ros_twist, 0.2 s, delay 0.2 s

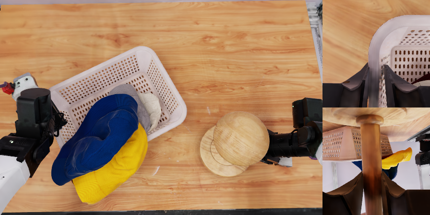R 250 -188 119, 6 71 -70, -99 12 4, 26. L 348 308 92, 63 31 -72, 45 -89 1, 21. Camera 149 1 823, 28 0 -96, -2 -100 0

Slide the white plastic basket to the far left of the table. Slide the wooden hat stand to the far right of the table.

right_twist: {linear: {x: 0.242, y: -0.123, z: -0.001}, angular: {x: -0.01, y: 0.00, z: -0.36}}
right_gripper: {position: 0.000}
left_twist: {linear: {x: 0.142, y: 0.121, z: 0.001}, angular: {x: -0.02, y: -0.02, z: -0.28}}
left_gripper: {position: 0.000}
